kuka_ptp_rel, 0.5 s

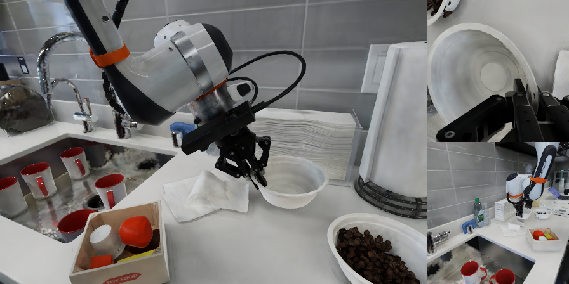R joints -14 15 -5 -137 -65 152 23, 480 -222 64, 8 -50 -86, -24 83 -51, 8. Camera 63 -337 358, 80 43 -42, 45 -89 -5

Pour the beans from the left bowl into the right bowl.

PTP_REL {A1 0.07, A2 1.98, A3 -0.28, A4 1.00, A5 -1.53, A6 0.57, A7 1.66}
GRIP(7.4)
